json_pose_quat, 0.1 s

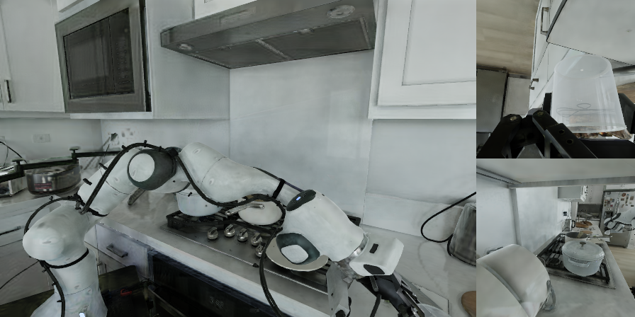R 584 -687 87, 46 -59 -67, 78 62 -2, 66. Camera 69 -796 477, 54 83 -17, 84 -55 0
{"arm": {"position": [0.584, -0.687, 0.087], "rotation": [0.363, 0.393, 0.825, -0.182], "gripper": 0.066}}

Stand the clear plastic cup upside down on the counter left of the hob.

{"arm": {"position": [0.579, -0.678, 0.087], "rotation": [0.359, 0.397, 0.827, -0.171]}}
